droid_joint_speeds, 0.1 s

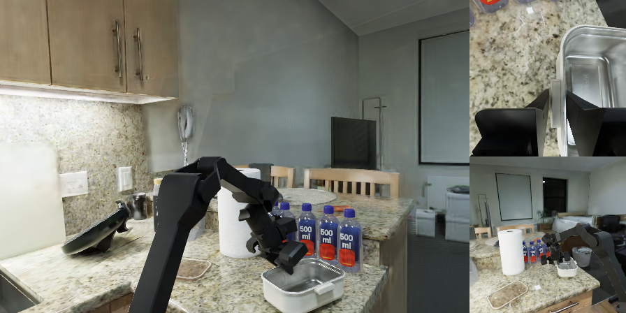R joints 11 123 99 -44 19 26, 500 38 52, 40 -25 -88, -34 -93 11, 14. Camera -169 -341 400, 78 62 -7, 62 -78 -4

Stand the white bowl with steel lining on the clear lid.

[0.32, -0.15, 0.19, -0.35, 0.02, 0.01, 1.00]
